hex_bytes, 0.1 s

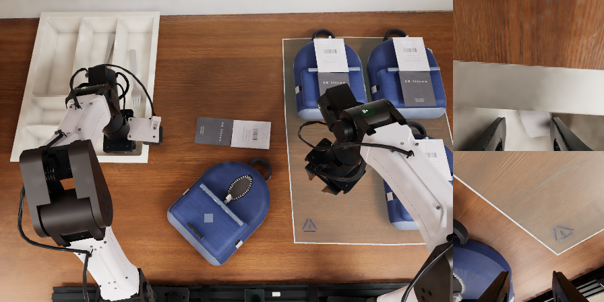R 184 768 193, -15 98 -15, 72 0 -70, 32. L -259 872 322, 0 100 3, 4 3 -100, 32. Camera 896, -2 95 32, 100 2 0

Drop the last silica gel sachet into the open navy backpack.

800800800800800800A8980080A8047ED8007FEA80
